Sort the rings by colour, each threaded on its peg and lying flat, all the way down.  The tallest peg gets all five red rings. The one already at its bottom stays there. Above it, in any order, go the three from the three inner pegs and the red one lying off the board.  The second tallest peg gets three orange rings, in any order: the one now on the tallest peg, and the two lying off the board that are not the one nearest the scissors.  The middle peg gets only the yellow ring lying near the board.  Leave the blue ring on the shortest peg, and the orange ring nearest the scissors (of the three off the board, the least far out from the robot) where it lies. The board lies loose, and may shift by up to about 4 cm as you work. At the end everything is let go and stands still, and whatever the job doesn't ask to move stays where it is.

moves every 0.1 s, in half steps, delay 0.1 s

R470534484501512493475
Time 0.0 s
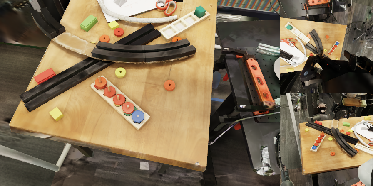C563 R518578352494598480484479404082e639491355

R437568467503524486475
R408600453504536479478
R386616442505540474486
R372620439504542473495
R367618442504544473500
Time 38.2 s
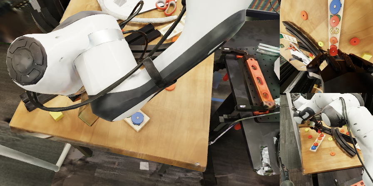C563 R467638333511591541431537437035e566527329

R499500524500504500490
R499500524
R500500522500504500490
R500500517
R500504511
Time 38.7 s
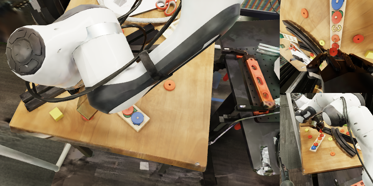C563 R466638337512591540430537439035e565527331

R500506506
R501508502
R501510497
R501508497
R501508497
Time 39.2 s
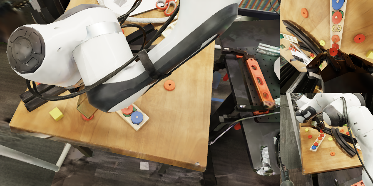C563 R466639337513591540430537439035e565527331

R501508497
R501506497
R501506497
R501506497
R501506497
R501506497
R499506498
R499506498
R499506498
R500506500
R500506500
R500506500
R500506500
R499504498490500502490
R501502497480500499490
R501502497467500498490
R502502495454498497490
R504504494445498498490
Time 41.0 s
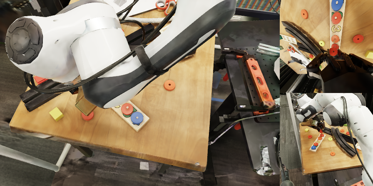C563 R466639337514593534430533437035e565527333

R509504494443496497490
R512506493443496497490
R514508492443496497490
R516516496447496497490
R515522500452498500490
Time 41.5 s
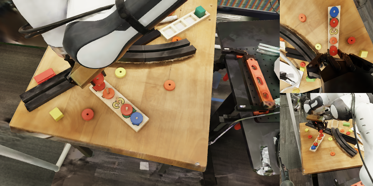C563 R466640336517599500430512429035e564525343

R510514503468498500490
R504510500482498503490
R502506495493496503490
R501504491495496504490
R501498493
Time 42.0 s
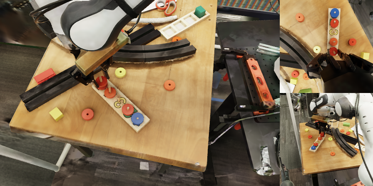C563 R467646337519597484430502429035e562526350

R499498498
R501500502
R501502502
R501506502
R501506502
R501506502
R501506502
R501506502
R501506502
R501506502
R501506502
R501506502
R501502502499498503519
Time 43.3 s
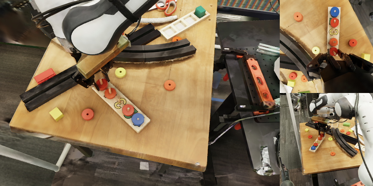C563 R467648336518597484430502428035e561527350

R501498502499498503519
R501472502504516505519
R499446503512534508513
R501420504519552510505
R509400507524560512500
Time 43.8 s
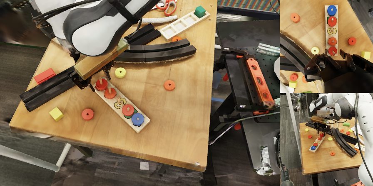C563 R466647336516598485424502435054e562526349

R526402517526562511500
R542412530528564510500
R559436550528564510500
R571456564530564510500
R577474568528564510500
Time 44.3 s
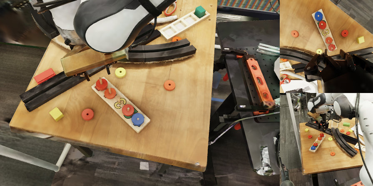C563 R467636338506600495405504469054e570517344

R578482566528564510500
R573498557523556510500
R567508549521548509500
R553530535514530507500
R541548527509516505500
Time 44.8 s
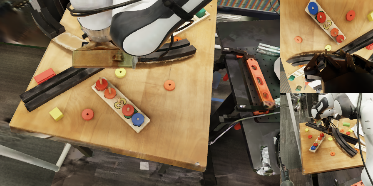C563 R477639348503600507400502505054e576512342

R529534519506508504500
R517516515505504502500
R508498510505502502500
R503486507
R501482508
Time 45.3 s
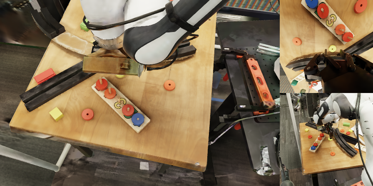C563 R481646350503600509401502510054e575512341

R501484508
R503484507
R506486504
R507488501
R509492501
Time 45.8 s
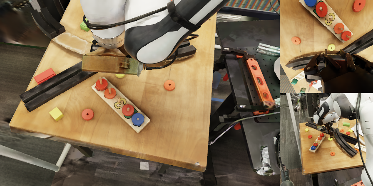C563 R480645351502599511401501510054e576512341

R508496499
R506500500
hold
hold
hold
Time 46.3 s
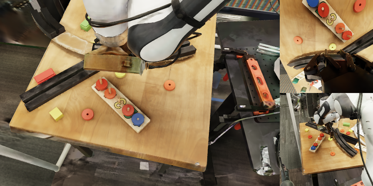C563 R481644351502599511401501510054e577511341

R496502500
R496502500
R496502500
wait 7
R496526500
R493550499
R493562499
R494564496
R493550494
R493532492
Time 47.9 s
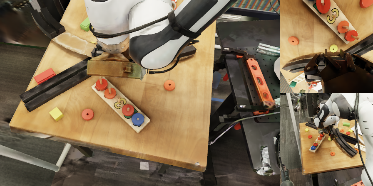C563 R482651352501599512400500509054e574514340

R490516491
R489506489
R491504488494504500500
R494504490494504500500
R494504490494504500500
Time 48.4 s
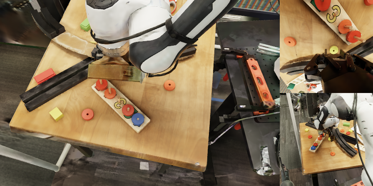C563 R481654352501599513400500509054e572516340

R494504491
R496504495
R497504499
hold
hold
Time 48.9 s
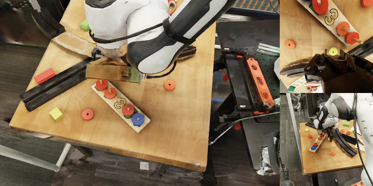C563 R480654350501599510401500511054e572516340

hold
hold
hold
R503498501500496500460
R503498501500498500460
R503498501500498500460
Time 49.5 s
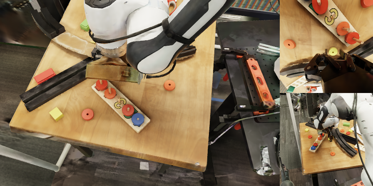C563 R480654351501599510401500511047e571516340

R503498501500500500460
R503498501500500500463
R503496501500500500463
R503476501500500500463
R503454501
